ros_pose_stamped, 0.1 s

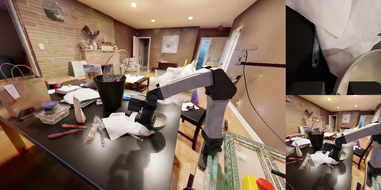R 296 123 87, 32 -24 -91, 20 -93 32, 6. Camera 84 504 486, 54 -74 -40, -80 -60 4
pose: {position: {x: 0.2955, y: 0.1228, z: 0.0872}, orientation: {x: 0.970, y: 0.127, z: 0.148, w: 0.144}}
gripper: {position: 0.0059}

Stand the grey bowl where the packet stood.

pose: {position: {x: 0.2523, y: 0.1683, z: 0.0976}, orientation: {x: 0.958, y: 0.162, z: 0.176, w: 0.155}}
gripper: {position: 0.0000}
